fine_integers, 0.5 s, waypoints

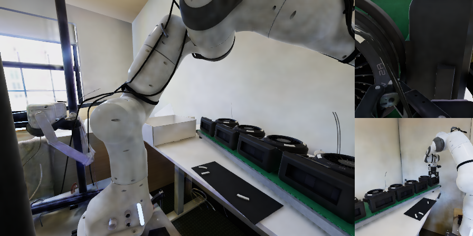R 433 -539 156, 2 0 -100, -98 22 -2, 78. Camera -75 -438 381, 48 85 -20, 87 -49 1
43266,-53856,15579,-19542,24442,-210,7774

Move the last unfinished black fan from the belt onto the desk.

39037,-52376,28460,-19542,24394,-460,6428
